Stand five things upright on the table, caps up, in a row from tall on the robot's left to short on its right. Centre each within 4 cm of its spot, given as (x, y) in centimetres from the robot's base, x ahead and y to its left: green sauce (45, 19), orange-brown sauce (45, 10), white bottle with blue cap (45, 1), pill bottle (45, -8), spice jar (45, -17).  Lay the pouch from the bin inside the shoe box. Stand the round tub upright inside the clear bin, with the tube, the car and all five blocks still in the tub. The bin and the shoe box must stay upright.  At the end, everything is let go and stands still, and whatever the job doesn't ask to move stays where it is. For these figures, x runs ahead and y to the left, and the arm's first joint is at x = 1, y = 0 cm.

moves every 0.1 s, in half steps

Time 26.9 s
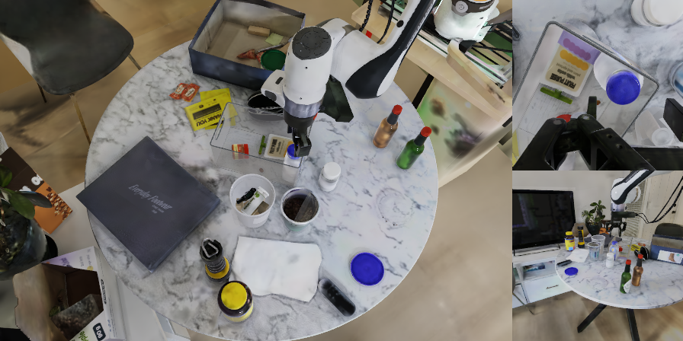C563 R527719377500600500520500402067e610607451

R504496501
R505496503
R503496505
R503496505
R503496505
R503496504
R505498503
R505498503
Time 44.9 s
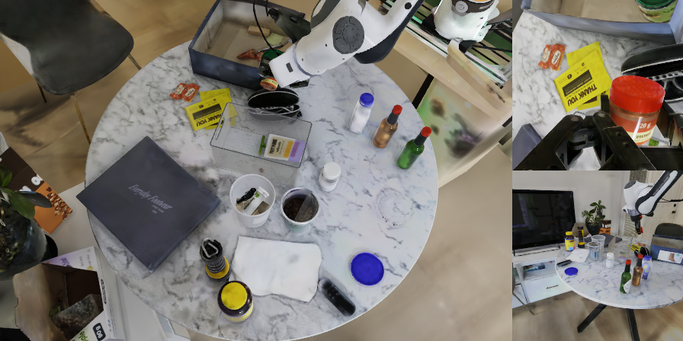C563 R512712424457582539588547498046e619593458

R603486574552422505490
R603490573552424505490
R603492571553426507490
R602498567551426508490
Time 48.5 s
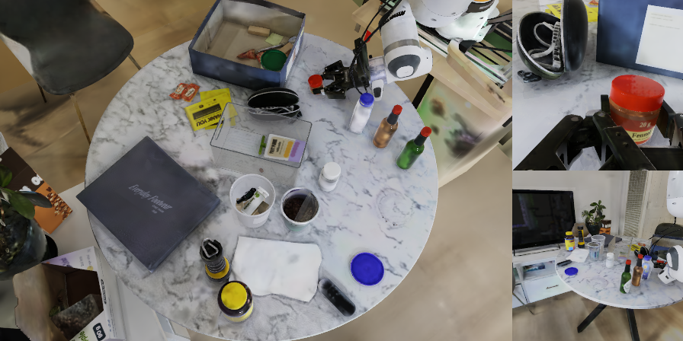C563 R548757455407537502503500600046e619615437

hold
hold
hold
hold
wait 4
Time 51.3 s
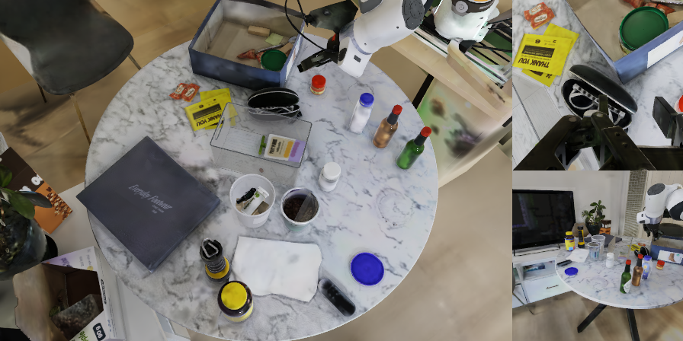C563 R536715437451583529579528555044e631580470

R429530413456564464478
R426540411458564464488
R427546413460564463500
R430550410462564463500
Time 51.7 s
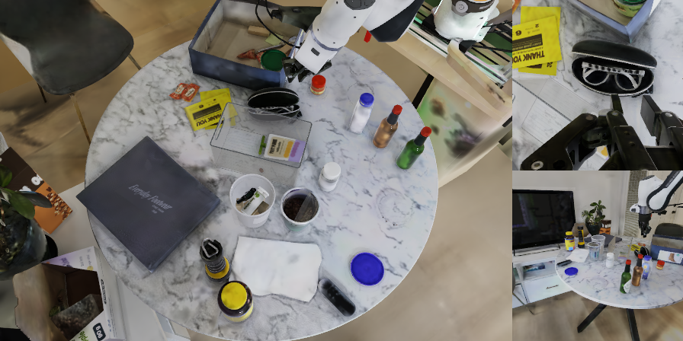C563 R528715425476595517596521519026e623585467

R429556406464562463500
R429558403466558464500
R417572387473546469500
R408584372480536473500
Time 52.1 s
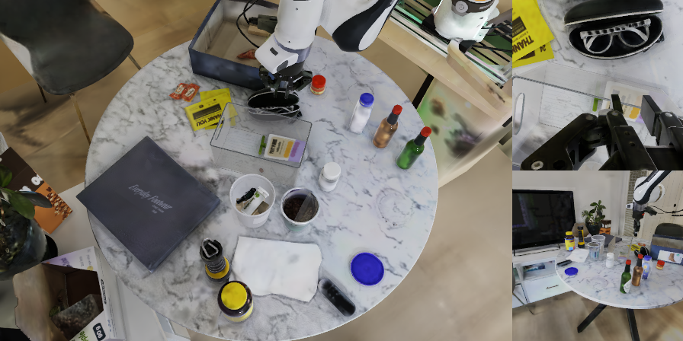C563 R518717412493600503599507489026e612596465

R408608370490522482500
R412628373497514486500
R435652403500510490500
R455664430503508493500
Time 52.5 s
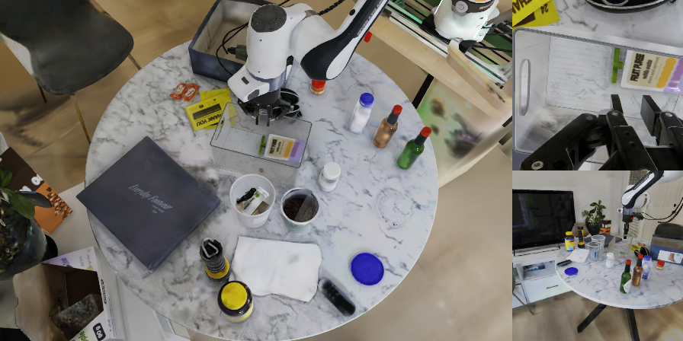C563 R506729398498600498599502484026e600614458

R475660456503508495500
R488646474505508495500
R494616481504506497500
R496590482504506497500
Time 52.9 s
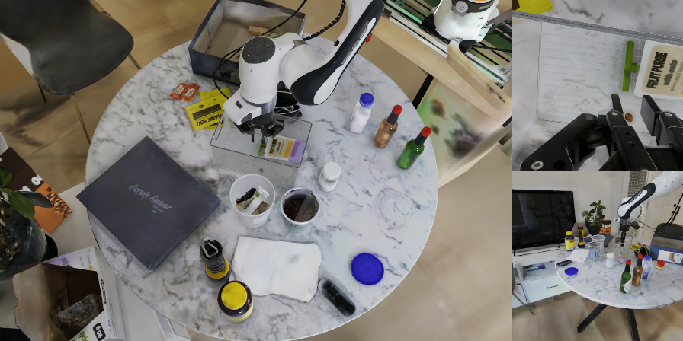C563 R504745395500600498599500484026e596629455

R501564484504506499500
R503548485504506499500
R505542487504506499500
R508540488504506497500
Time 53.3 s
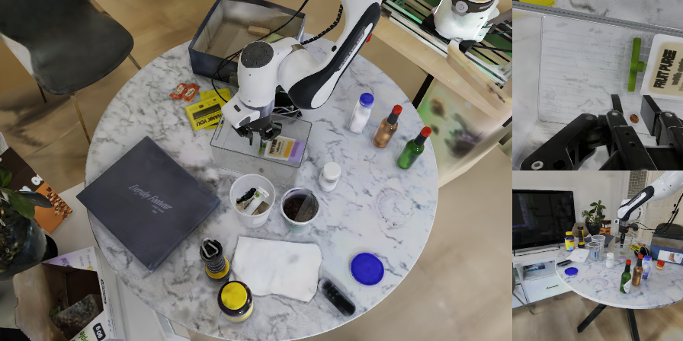C563 R503746394499600498599501483026e595632454

R510542490504506497500
R512544491505506497500
R513540493505504497500
R510530498
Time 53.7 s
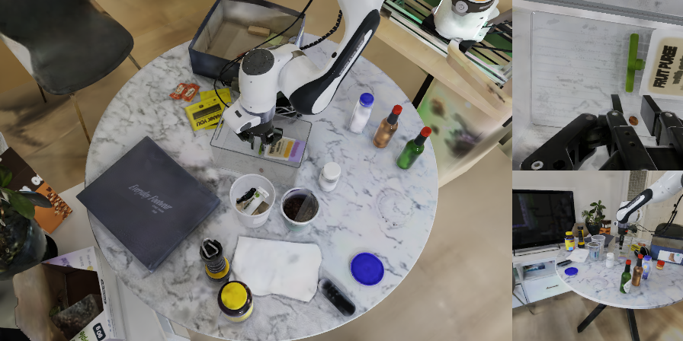C563 R504751393500600499598500482026e595635453

R502514502
R497500505
R497492505
R499492504
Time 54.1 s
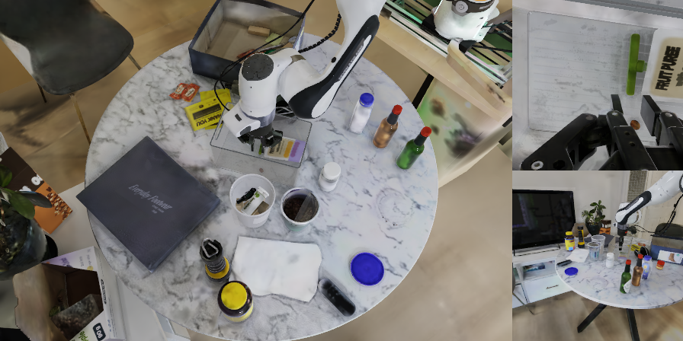C563 R504752393500600500598500481026e595637453

R503496504
R505498503
R505500503
R505500503
R505500503
R505500503
R505500503
R505500503
R505498503
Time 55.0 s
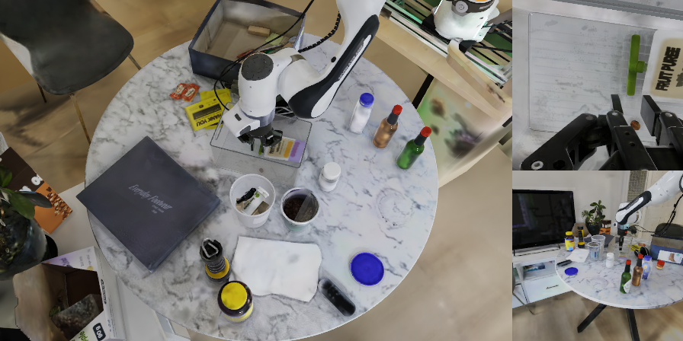C563 R504752393500600500598500481026e595637453

R502498502
R502496502
R500496500
R500496500
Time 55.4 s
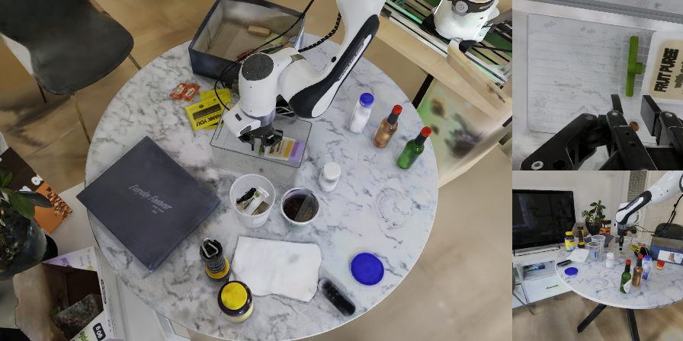C563 R504752393500600500598500481026e595637453

hold
hold
hold
hold
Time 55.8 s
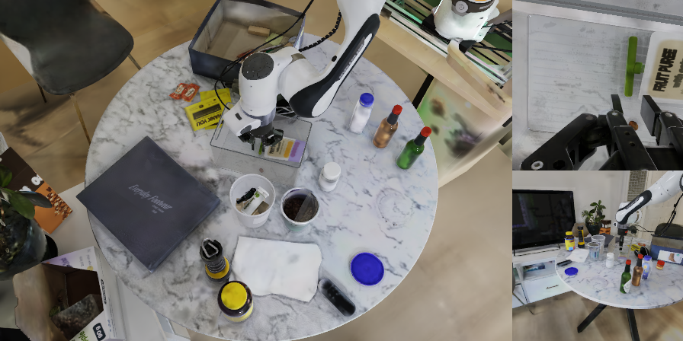C563 R504752393501600501598500481026e595636453

hold
R501512496498496500500
R505524493498492500500
R505538493498492500500
R502548491498494500500
R496550493
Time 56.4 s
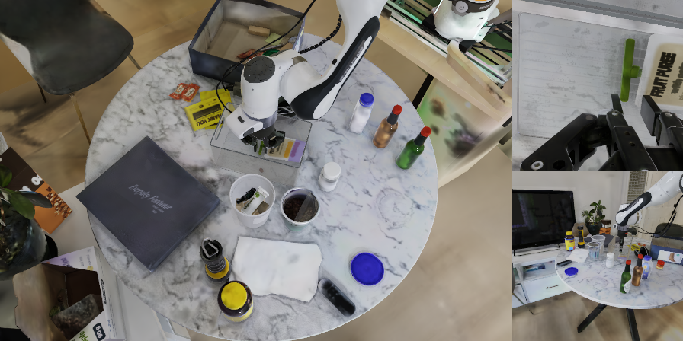C563 R506755394501600501599499483026e595637452

R494546493
R490538492
R488530490
R485524489
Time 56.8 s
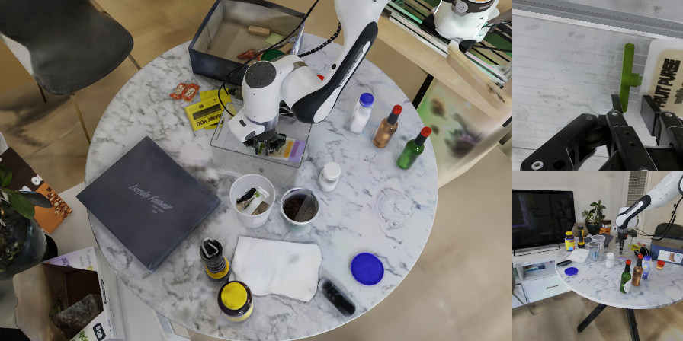C563 R507759394502600501599498483026e595639452

R485522489
R485520489
R485520489
R485520489
R485520489
R485518489
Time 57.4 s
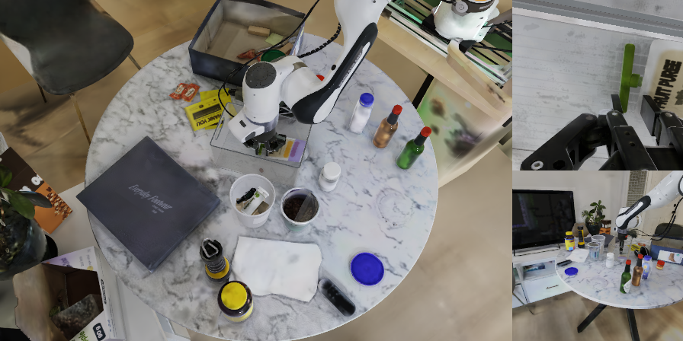C563 R507760394502600501599498484026e595640452

R485516489
R488512490
R491510494
R492510493
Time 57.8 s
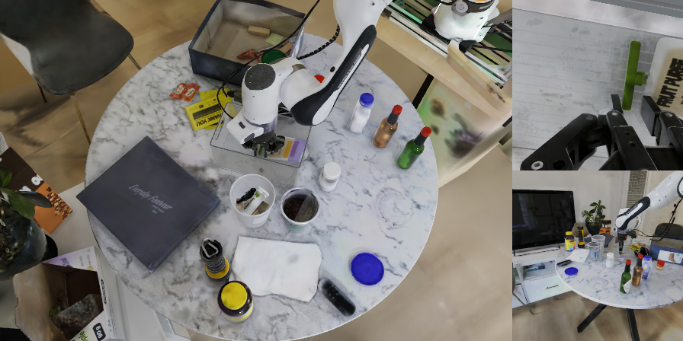C563 R506761393501600500599499484026e594641452

R495508495
R495508495
R495508495
R495508495500500502474
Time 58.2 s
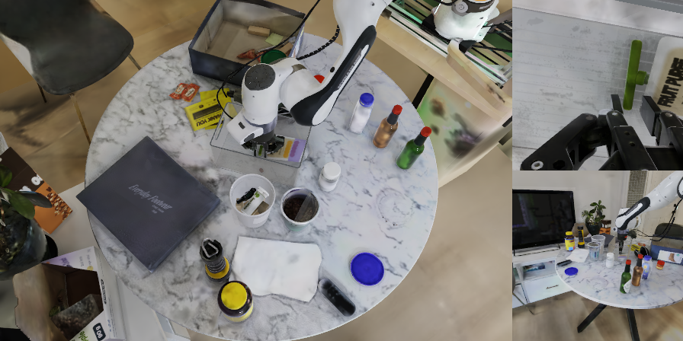C563 R506761393501600500599499484026e594642452

R495508497500500502474
R497508496500500502477
R495502497500500502487
R489488496500500502490
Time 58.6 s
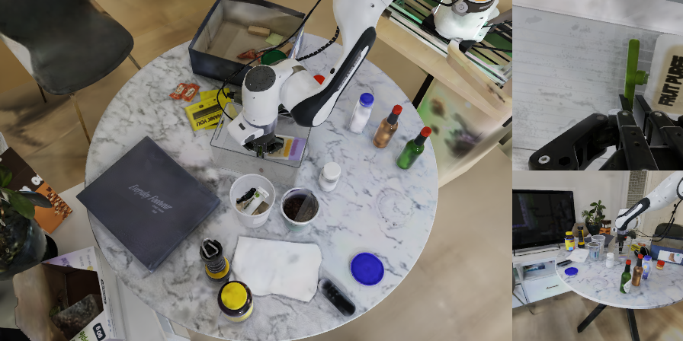C563 R506762393501600500599499485011e594643452

R483476497500500500490
R477438497500500500490
R473402497
R480352500
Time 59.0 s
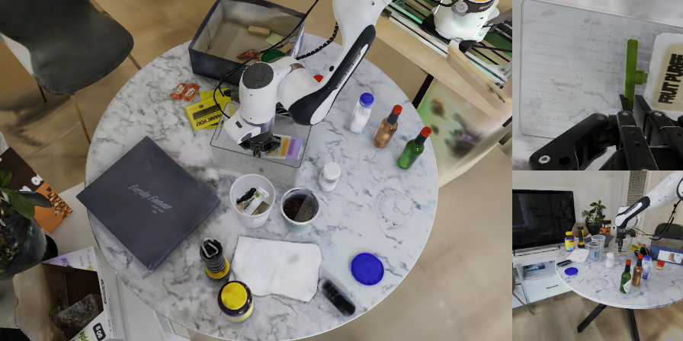C563 R503757392499600499599501485011e594641452

R491314504
R502300508
R513304512
R518328537501508496490
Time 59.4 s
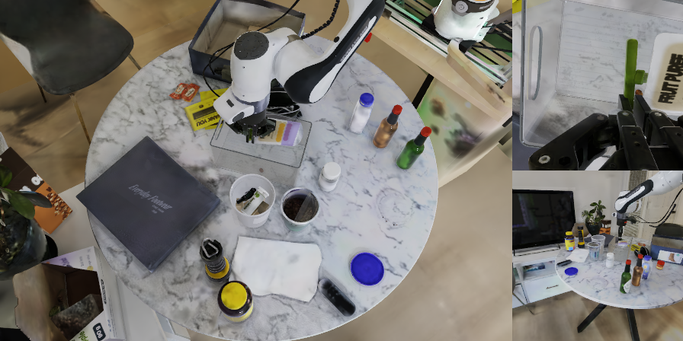C563 R499735390498600499599502484011e596632453

R517352560503516493490
R510372608503536493490
R502384645500554492490
R496398677500568492490
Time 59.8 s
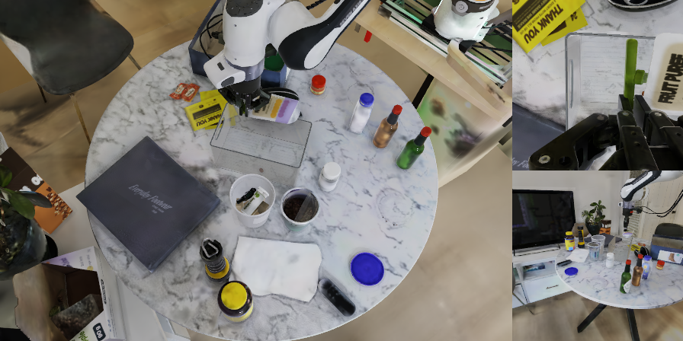C563 R495717400497600500596503473011e597620458

R497408691498578492490
R498420695498584492490
R501430690496588493490
R501440684497592495490
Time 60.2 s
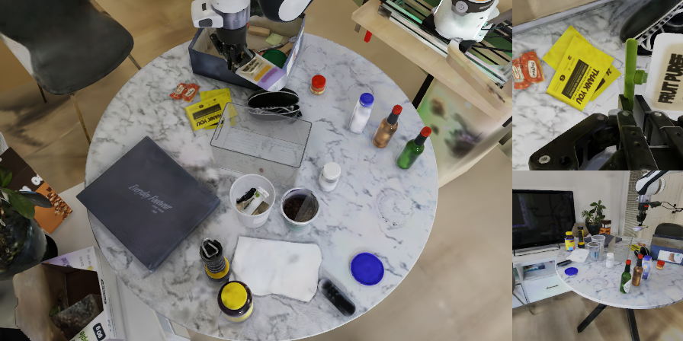C563 R487707433498600502575503434011e598609469

R501444682495594495490
R498452678495594495490
R494456677493594495490
R492466675493594495490
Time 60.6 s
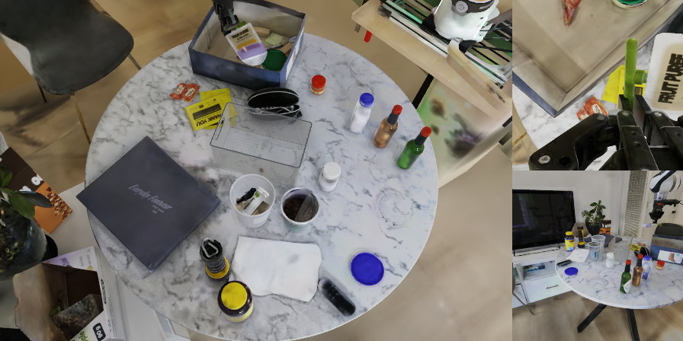C563 R481703463498600502538503407011e597606477

R487476674493594495490
R484496669493590497490
R477518664493586497490
R473552645493576497490
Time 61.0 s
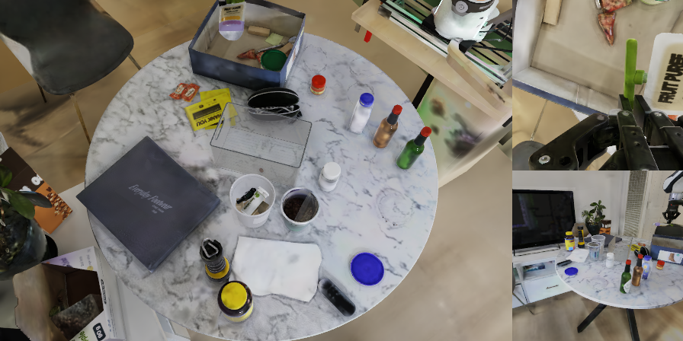C563 R478705491500600502495502400011e594608485

R467580627496568499490
R469616588496552499490
R469642558496538501490
R474654524496524503490
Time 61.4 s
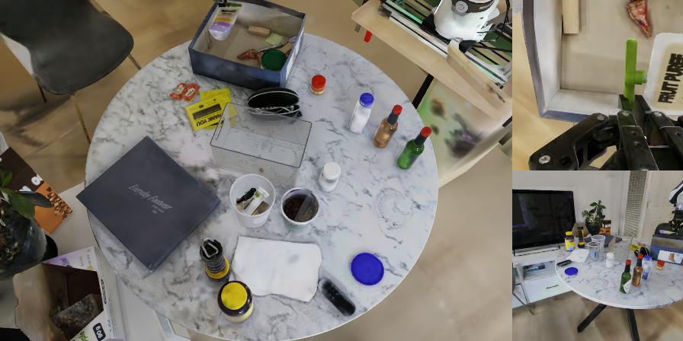C563 R477725508502600502471502404011e588619490

R477654505496516503490
R480630492495510505490
R478606490495508505490
R478574492495508505490
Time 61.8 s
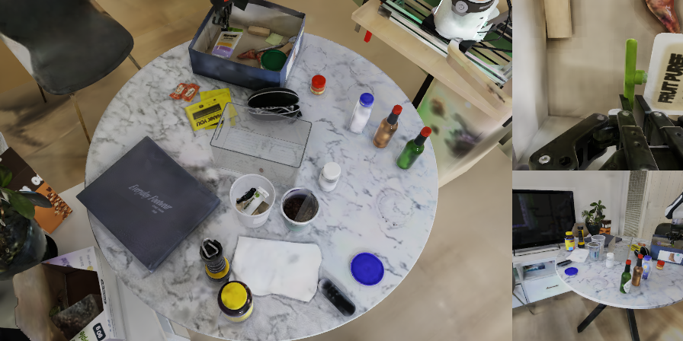C563 R477750508502600503469503405011e583633491

R477552497495508503490
R477530497493508504490
R479520496493508504490
R479510496493508506490
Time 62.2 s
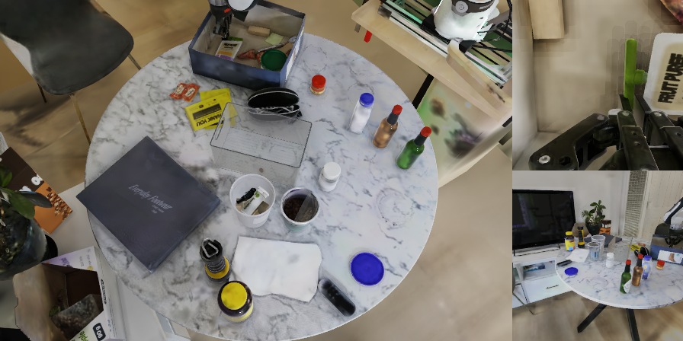C563 R476758508502600503469503405011e582641491

R481504496493508506490
R483498495495508503490
R485494495495508503490
R487492495495506503490
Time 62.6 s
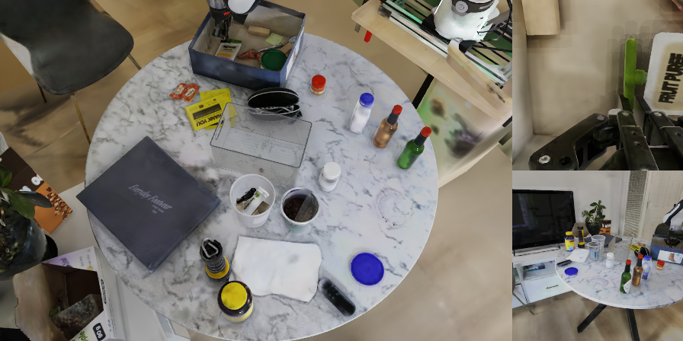C563 R475761508501600503469503405011e582644492

R489492494494506501490
R491492494494508501490
R491492496494508501490
R493492495494508501490
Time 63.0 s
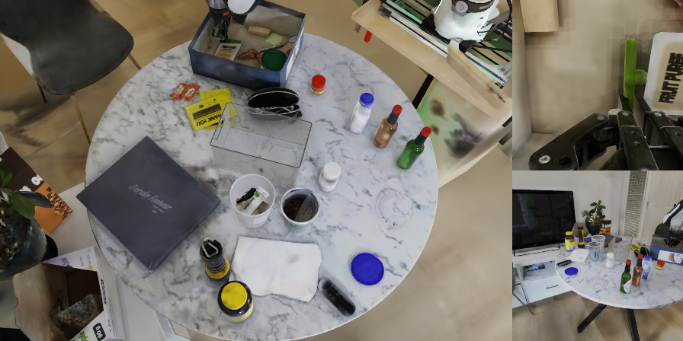C563 R475761508501600503469503405011e582644492

R495492495494508501490
R495490495494508501490
R495492495494506501490
R495492497
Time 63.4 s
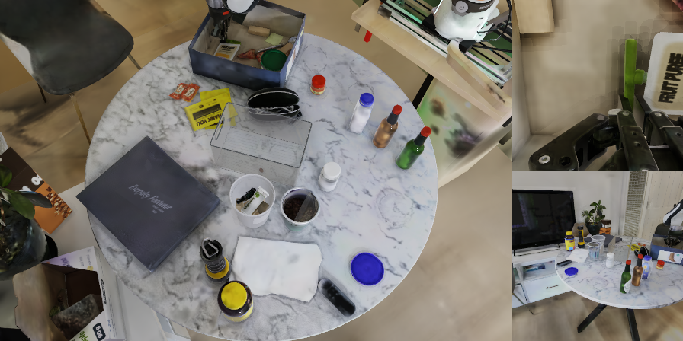C563 R474761508500600501467501406011e582644492

R498492498
R500492498
R502494498
R502494498
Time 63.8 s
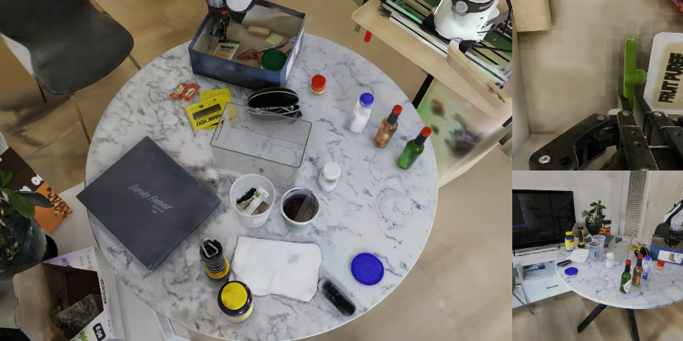C563 R474761507500600500466500406011e582644493

R504496499
R504496499
R504496501
R504496501
R502496502
R502496502
R502496502
R502496502
hold
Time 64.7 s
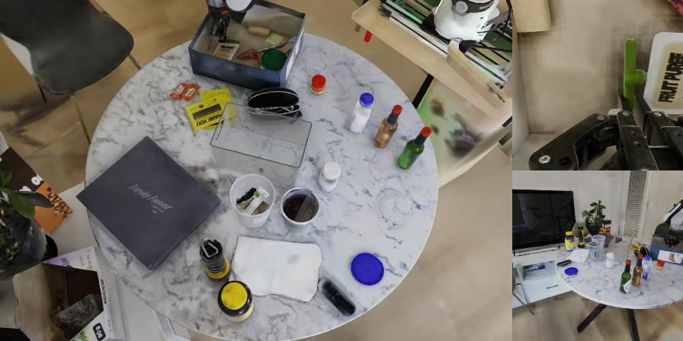C563 R474760507500600500466500406011e582644493

hold
hold
hold
R502500502502500500520
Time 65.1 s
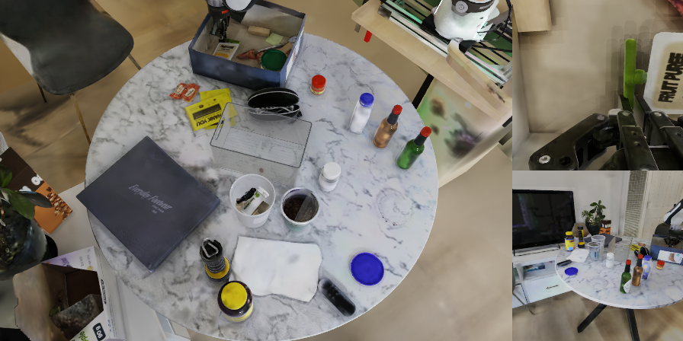C563 R474760507500600500466500406011e582644493

R502502502502500500520
R502500502502500500520
R504502501502500500511
R504490499
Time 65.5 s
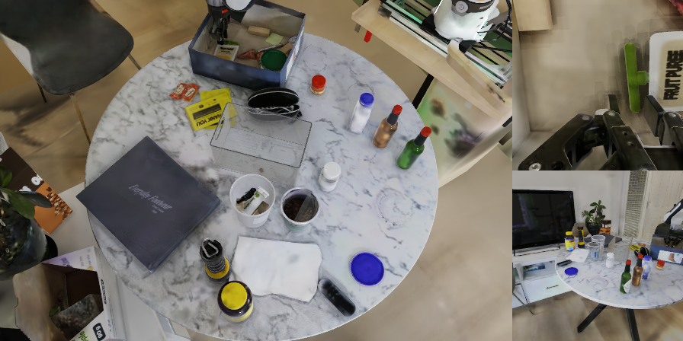C563 R474760508500600500466500406031e582643493

R504476499
R507440492502498500500
R511408485502496500500
R535382452502486498500
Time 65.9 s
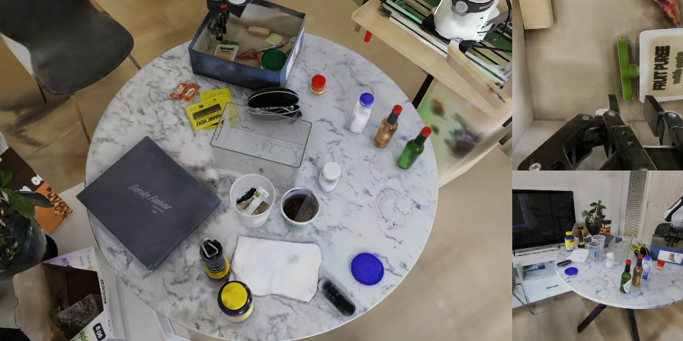C563 R473752506499600499466499406031e583637491

R557370421502478498500
R584380384502470498500
R604394362502464498500
R616416349504460499500
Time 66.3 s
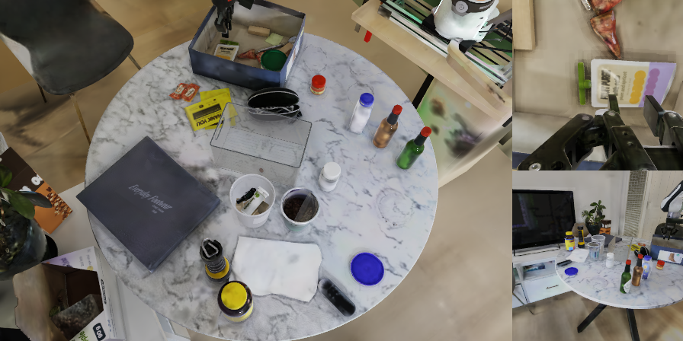C563 R481734488501600499479499402031e589618483

R617432347502456502500
R617446345503454504500
R611452348501454504500
R607456349501454506539
